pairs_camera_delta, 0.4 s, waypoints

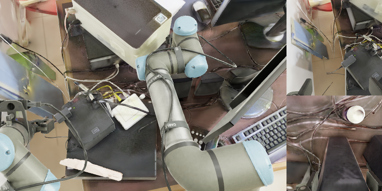R 137 -71 1410, 1 48 88, 99 -11 4, 76. L -329 73 1052, -5 -18 98, 100 -3 4, 87. Camera 1462, 0 -33 -94

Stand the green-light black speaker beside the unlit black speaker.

R: position x=+0 y=-1 z=+0 rotation rx=-0.1 ry=+0.5 rz=-0.2 grip=+11
